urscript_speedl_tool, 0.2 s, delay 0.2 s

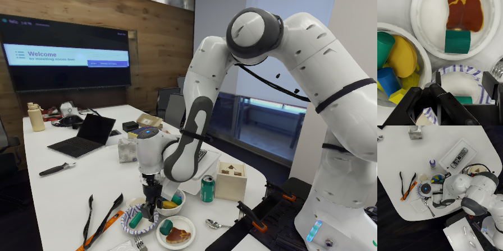R -110 557 558, 4 100 6, -33 7 -94, 60. Camera 641, 1 33 94, 100 -3 0

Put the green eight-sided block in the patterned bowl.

speedl(in_tool([0.025, 0.000, 0.037, 0.04, -0.01, -0.01]), a=5)
rq_move(77)
